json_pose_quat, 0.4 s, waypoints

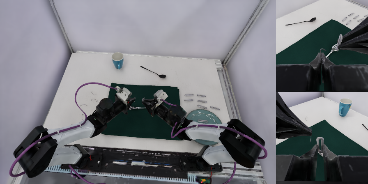R 270 -11 177, 69 73 -2, 73 -69 0, 12. L 281 52 176, 72 -68 -15, -69 -72 -2, 1. Camera -162 28 930, 55 0 -84, 1 -100 1
{"right": {"position": [0.270, -0.011, 0.177], "rotation": [0.276, -0.657, -0.284, -0.642], "gripper": 0.012}, "left": {"position": [0.281, 0.052, 0.176], "rotation": [0.236, 0.701, -0.286, 0.609], "gripper": 0.001}}

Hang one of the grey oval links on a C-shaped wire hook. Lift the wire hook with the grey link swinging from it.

{"right": {"rotation": [0.276, -0.657, -0.285, -0.641], "gripper": 0.005}, "left": {"position": [0.292, 0.033, 0.216], "rotation": [0.254, 0.669, -0.265, 0.646], "gripper": 0.000}}
